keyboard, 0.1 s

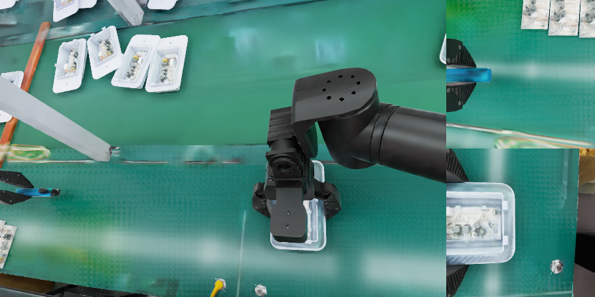R -73 699 129, -2 97 -24, -100 0 8, 101. L -744 646 219, 18 98 -2, 8 0 100, 20. Camera 712, -29 88 37, 95 32 0

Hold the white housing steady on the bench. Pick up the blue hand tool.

R> x41 L> r1 x20
